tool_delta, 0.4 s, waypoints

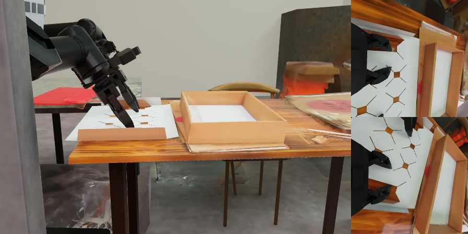R -143 283 974, 43 87 25, 41 6 -91, 60. L -147 282 1222, 51 86 -2, 7 -7 -100, 57. Camera 292, 0 25 97, 100 0 0

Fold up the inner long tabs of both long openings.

R504490495471500484486 L500514495530499518486
